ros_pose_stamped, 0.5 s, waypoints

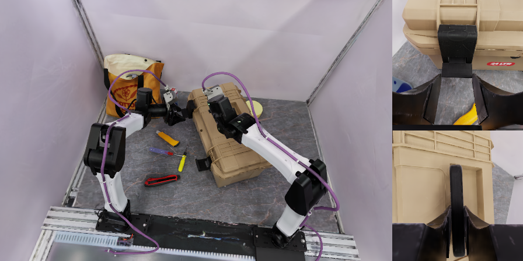R 401 -64 246, 83 0 -56, 30 -85 44, 18. L 461 129 158, 40 -88 -26, -91 -41 0, 50. Camera -144 30 953, 55 3 -84, 9 -100 3
right_pose: {position: {x: 0.4008, y: -0.0642, z: 0.2462}, orientation: {x: 0.848, y: 0.244, z: 0.452, w: 0.129}}
right_gripper: {position: 0.0177}
left_pose: {position: {x: 0.4611, y: 0.1290, z: 0.1582}, orientation: {x: 0.667, y: -0.431, z: 0.510, w: 0.330}}
left_gripper: {position: 0.0505}

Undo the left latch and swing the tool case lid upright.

right_pose: {position: {x: 0.4009, y: -0.0642, z: 0.2431}, orientation: {x: 0.850, y: 0.248, z: 0.447, w: 0.128}}
right_gripper: {position: 0.0031}
left_pose: {position: {x: 0.4633, y: 0.1258, z: 0.1328}, orientation: {x: 0.610, y: -0.393, z: 0.573, w: 0.381}}
left_gripper: {position: 0.0456}
